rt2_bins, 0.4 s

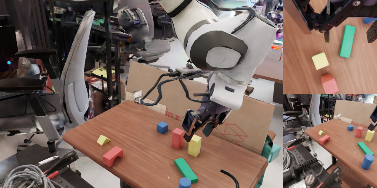R 584 -118 115, -5 31 -95, -95 27 14, 68. Camera 52 -398 546, 66 60 -46, 67 -74 0

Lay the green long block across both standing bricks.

0 122 126 109 85 123 102 58
